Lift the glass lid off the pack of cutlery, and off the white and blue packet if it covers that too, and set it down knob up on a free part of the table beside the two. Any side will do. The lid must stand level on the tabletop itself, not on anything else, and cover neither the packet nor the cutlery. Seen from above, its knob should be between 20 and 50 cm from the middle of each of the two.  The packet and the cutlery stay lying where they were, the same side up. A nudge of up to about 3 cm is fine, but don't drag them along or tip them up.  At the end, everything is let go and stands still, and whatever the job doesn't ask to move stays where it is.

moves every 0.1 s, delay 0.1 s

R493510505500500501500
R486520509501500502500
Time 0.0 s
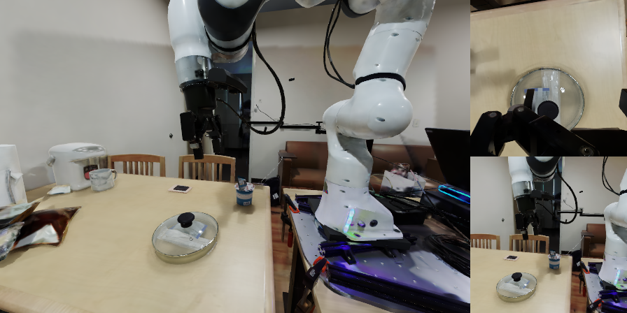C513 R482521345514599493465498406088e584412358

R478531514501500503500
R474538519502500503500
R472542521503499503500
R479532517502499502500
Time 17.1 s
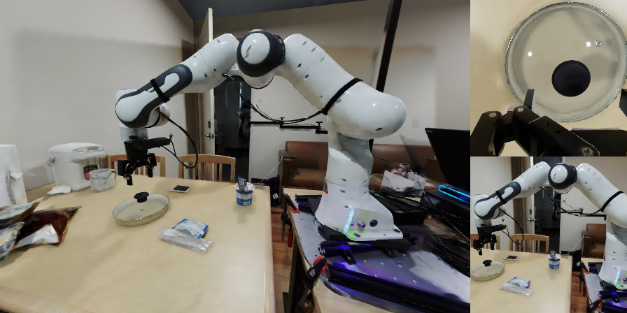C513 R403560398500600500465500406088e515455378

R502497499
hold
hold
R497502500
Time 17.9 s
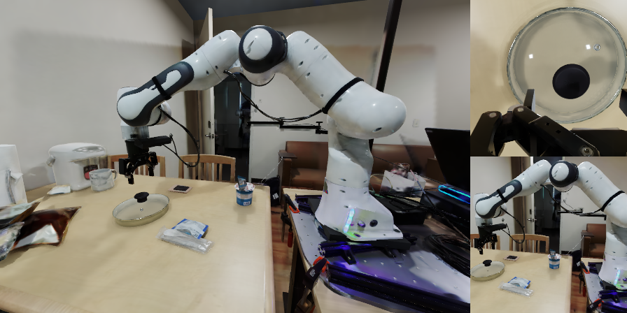C513 R404559398500600500465500406088e516453378

R498501499
R498501499
R498501499
R498501499
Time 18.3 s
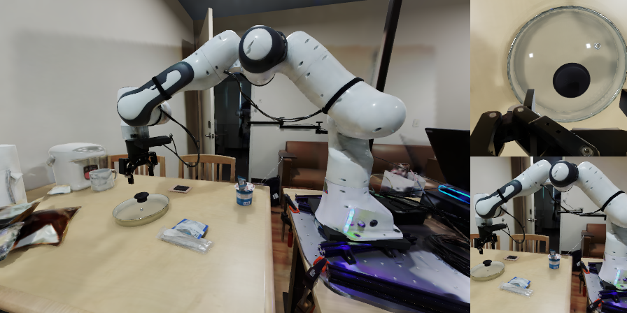C513 R404559398500600500465500406088e516453378

R498501499
R498501500
R498501500
R499501500
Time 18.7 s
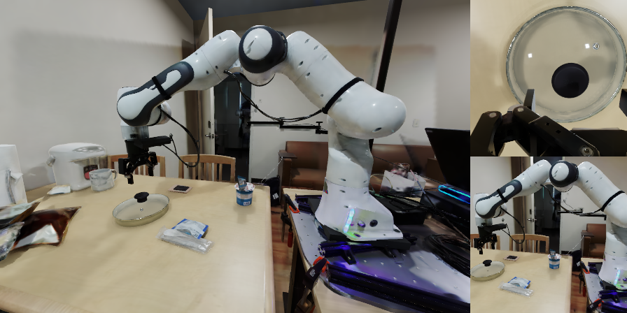C513 R404559398500600500465500406088e516453378

R499501500
R499501500
R498501500
hold
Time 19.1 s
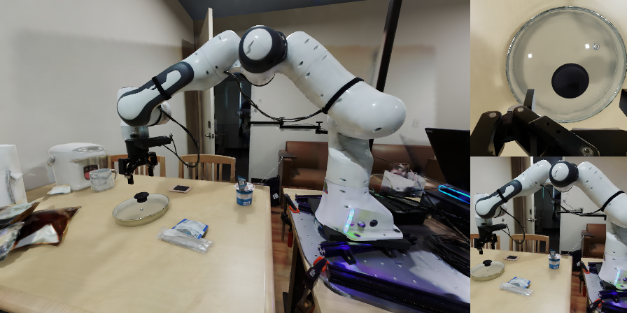C513 R404559398500600500465500406088e516453378

done
